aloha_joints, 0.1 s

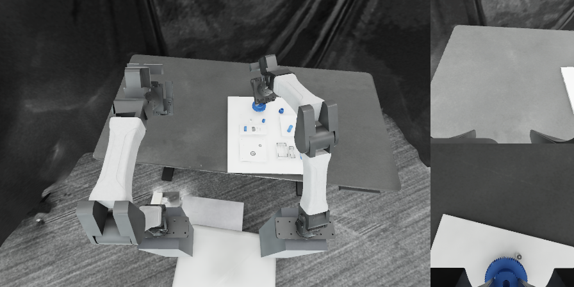R joints 14 128 106 -39 0 0, 498 -127 50, 48 12 -87, 23 -97 0, 29. L joints 0 73 72 -41 0 1, 342 248 229, 75 -1 -66, -2 -100 -1, 74. Camera -131 50 871, 47 1 -88, 1 -100 -1
[-0.006, 1.274, 1.263, -0.710, 0.008, 0.017, 1.00, 0.241, 2.239, 1.849, -0.673, 0.002, 0.006, 0.39]

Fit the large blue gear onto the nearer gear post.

[-0.006, 1.274, 1.263, -0.710, 0.008, 0.017, 1.00, 0.240, 2.186, 1.790, -0.634, 0.009, 0.003, 0.00]
